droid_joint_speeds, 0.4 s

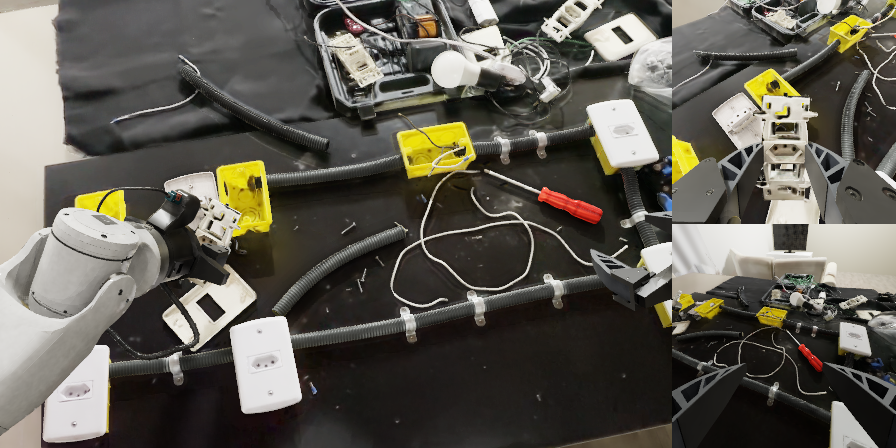R joints 11 30 -36 -112 60 12 23, 352 -418 169, 75 30 -59, 36 -93 -2, 89. L joints 48 -47 -30 -97 -62 53 7, 489 84 86, 42 -37 -83, -66 -75 0, 45. Camera 111 -12 860, 43 -9 -90, -20 -98 0

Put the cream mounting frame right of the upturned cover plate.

[0.00, 0.00, 0.00, 0.00, 0.00, 0.00, 0.00, 0.00, -0.55, -0.52, 0.66, 0.60, 0.25, -0.25, -0.57, 1.00]
